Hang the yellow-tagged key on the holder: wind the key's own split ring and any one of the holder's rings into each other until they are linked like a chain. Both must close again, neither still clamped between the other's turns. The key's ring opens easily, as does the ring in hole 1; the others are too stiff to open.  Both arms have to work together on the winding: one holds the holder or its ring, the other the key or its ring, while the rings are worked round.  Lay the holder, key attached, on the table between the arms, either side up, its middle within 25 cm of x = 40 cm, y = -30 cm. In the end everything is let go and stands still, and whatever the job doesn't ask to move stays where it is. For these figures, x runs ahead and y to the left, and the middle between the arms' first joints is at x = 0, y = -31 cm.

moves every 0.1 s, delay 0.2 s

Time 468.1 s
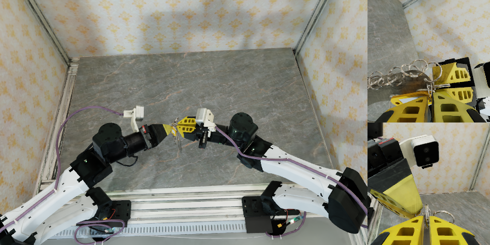C561 R489672346403499526526489596003 L485673345584516551535411470002

R499509502497507497498 L496501507510490498500
R498508501497506497498 L497503506509492499500
R497509499497504497498 L498506504507493500500
R497509498497503497498 L498506503506495500500
R498509499497502497498 L498506502505496501500
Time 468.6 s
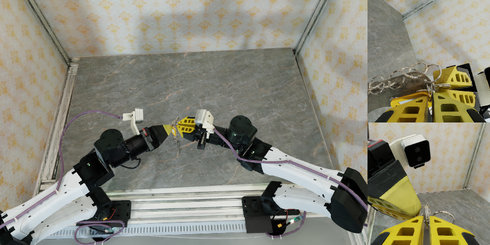C561 R489672347405499531531489594003 L485674345582512556535412468002

R498508499497501498498 L498505502505497501500
R498508498497501498498 L498505502505497501500
R498508498497501498498 L498505502504497501500
R498508498498501498498 L498505502504497500500
R498506499498500498498 L498503502503497500500
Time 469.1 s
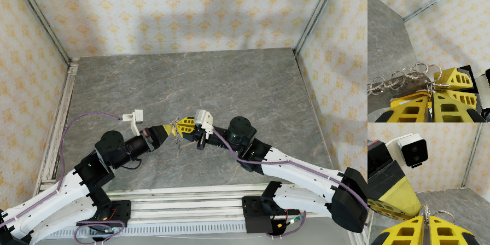C561 R489673347405500532532489594003 L485675345581511558536413467002

R498504499 L498501502503498500500
R498502499 L499499502
R498502499 L499499502
R499502499 L499499502
R499502499 L499499502
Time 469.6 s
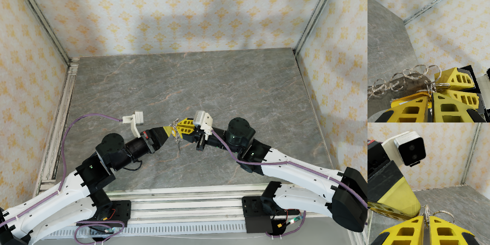C561 R489674347406501533533489594003 L485676345580510559536414465002

R499502499 L499499501
R499502499 L499499501
R499502499 L499499501
R499502499 L499499501
R499501498 L499499501
R499501499
R499501499 L499499501
R499501499
R499501499
R499501499
R499501499 L499499501
R499501499 L499498502
R499501499 L499498502
L499498503
R499501498 L499498503
R499501498 L499498503
R499501498 L499498504
L499498504
R499501498 L499498504
R500501498 L500497503
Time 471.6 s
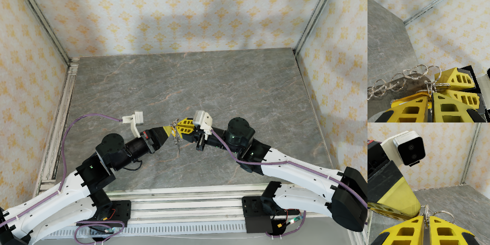C561 R489674347406501533533490594003 L485676346580510559536414464002

R500501498 L500498503
R500501498 L500497503
R500501498 L500498503
R500501498 L500498503
R500501498 L500498503
R500501497 L500498503
R500501498 L500498503
R500501498 L500498503
R500500498 L500498503
R500501497 L500498503
R500501498 L500494503502500498500
R500501498 L500490502505500496500
R500501497 L500490503506500495500
R500501497 L500490503507500494500
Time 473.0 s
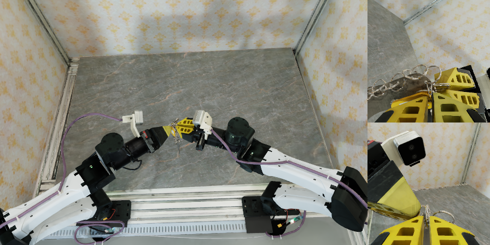C561 R489674347406501533533490594003 L485675346581509558536414464002

R500502497 L500490503508500494500
R500502497 L499489503508500494500
R500502497 L499492503507500496500
R500502497 L499495503506499497500
R499502497 L499497504505499498500
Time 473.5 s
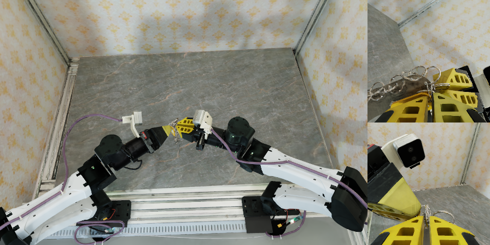C561 R489674347406501534533490594003 L485675346582503558531414460002

R500502497 L499498504504499499500
R500502497 L499497504504499499500
R500502497 L499497504503499500500
R500502497 L499497504503498500500
R500502497 L499498504503498500500
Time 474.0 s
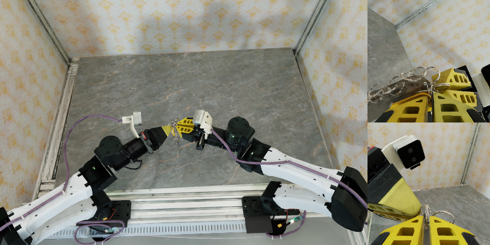C561 R489674347406501533533490594003 L485675346582501557530414459003

R500502497 L499498504503498500500
R500502497 L499498504503498500500
R499502497 L499498503503498500500
R499502496 L499498503
R499502496 L499498503
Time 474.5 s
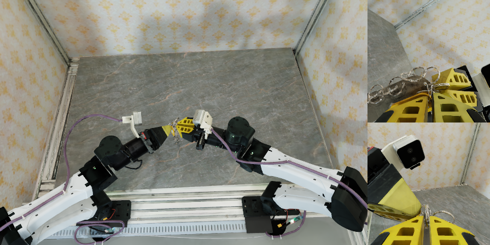C561 R489674347406501534533490594003 L485675346582500557530415457003

R499502496 L499498503
R499502496 L499498502
R499502496 L499498502
R499503496 L499498502
R499503496 L499499502
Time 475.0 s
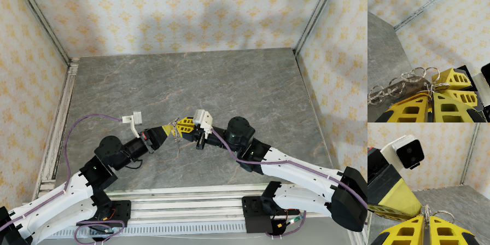C561 R489674348406501534534490594003 L485675347582499558530415456003

R499503496 L499499502
R499503496 L499499502
R499503496 L499499502
R499503496 L499499502
R499503496 L499499502
R499503496 L499499502
R499503496 L499499502
R499503496 L499498502
R499503496 L499498503
R499503496 L499498503
R499503496 L499497504
R499503495 L499497504
R499503495 L499497504
R499503495 L498497503
R499503495 L498497503
R498503495 L498497503
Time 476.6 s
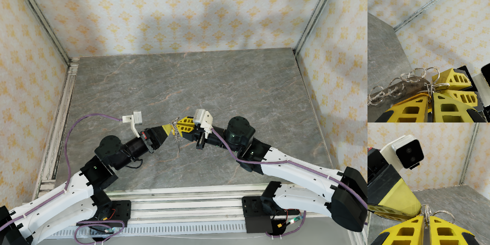C561 R489674348406501534534490594003 L485675347582499558530416456003

R499503495 L498497503
R499503495 L498497503
R499503494 L498497503
R499503495 L498497503
R499503495 L498497503
R499503494 L498497503
R499503495 L498497503
R499503495 L499497503
R499503494 L498497503
R499503494 L498502504498497504500
R499503494 L497506505497496507500
R499503494 L497507506496495508500
R499503494 L497506506496495510500
R499502494 L496505506496494511500
R498502494 L496504506496493511500
R498503494 L496504506496492512500
R498502494 L496504506496492512500
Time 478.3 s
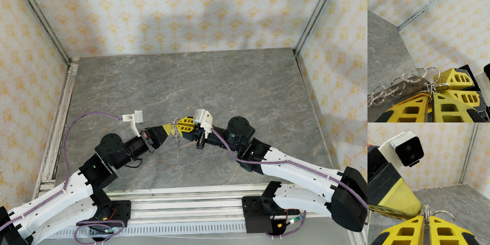C561 R489674348406501535535491593003 L485675347581505558537418457003

R498502493 L496503506496492512500
R498502493 L497499505497493510500
R498502492500497500498 L499494503498494508500
R498502492500496500498 L499495503498495505500
R497502491500496499498 L498495502499496504500
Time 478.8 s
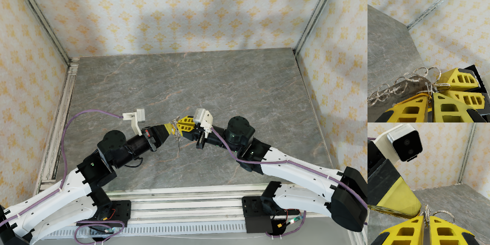C561 R489674349407501536536491593003 L485675348578513561546421460003

R497502490500496500498 L498495502499497502500
R497502490501496500498 L498495502499497502500
R497502490501496500498 L498495501499497502500
R497502490500496500498 L498495501499497502500
R497502490500496499498 L498495502499497502500
R497502490500496500498 L498495502499497502500
R497502490501496500498 L498495501499497502500
R497501490501496500498 L498495501499497502500
R497502490500496500498 L498495501499497502500
R497502490500496500498 L498495501498497502500
R497502490500496500498 L498495501498497502500
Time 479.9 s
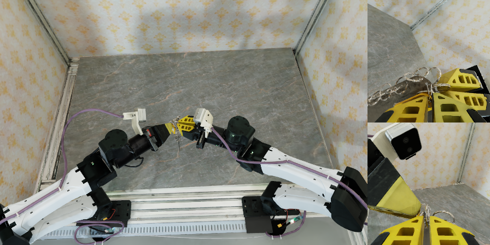C561 R489674349407501536536491593003 L485675348577514562547421460003

R497502490501496500498 L498495501498497502500
R497502490501496499498 L498495501499497501500
R497502490501496499498 L498495501499498501500
R497502490501496499498 L498495501499498501500
R497501490501496500498 L498495501499498501500
R497501490501496500498 L498495501499498501500
R497501490501496500498 L498495501499498501500
R497502490501496499498 L498495501499498501500
R497502490501496499498 L498495501499498501500
R497502490501496499498 L498495501
R497501490501496500498 L498495501499498501500
R497501490501496500498 L498495501499498501500
R497501490501496500498 L498495501499498501500
R497502490501496499498 L498495501499498501500
R497502490501496499498 L498495501499498501500
R497502490501496499498 L498495501498498501500
R497501490501496500498 L498495501
R497501490501496500498 L498495501499498501500
R497501490501496500498 L498495501499498501500
R497502490501496499498 L498495501498498501500
R497502490501496499498 L498495501498498501500
R497502490501496499498 L498495501498498501500
R497501490501496500498 L498495501
R497501490501496500498 L498495501
R497501490501496500498 L498495501498498501500
R497502490501496499498 L498495501
R497502490501496499498 L498495501
R497502490501496500498 L498495501
R497501490501496500498 L498495501
R497502490501496500498 L498495501
R497502490501496499498 L498495501
R497502490501496499498 L498495501498498501500
R497502490501496500498 L498495501
R497501490501496500498 L498495501
R497502490501496500498 L498495501
R497502490501496499498 L498495501
R497502490501496500498 L498495501
R497502490501496500498 L498495501
R497502490501496500498 L498495501
R497502490501496500498 L498495501
R497502490501496500498 L498495501
R497502490501496499498 L498495501
R497502490501496499498 L498495501
R497502490501496500498 L498495501
R497501490501496500498 L498495501
R497502490501496500498 L498495501
R497502490501496500498 L498495501
R497502490501496500498 L498495501
R497502490501496500498 L498495501
R497502490501496500498 L498495501
R497502490501496500498 L498495501
R497502490501496500498 L498495501
R497502490501496500498 L498495501
R497502490501496500498 L498495501
R497502490501496500498 L498495501
R497502490501496500498 L498495501
R497502490501496500498 L498495501
R497502490501496499498 L498495501498498501505
R497502490501496500498 L498495501499498501505
R497502490501496500498 L498495501
R501490500504501504498 L509510487495507504500
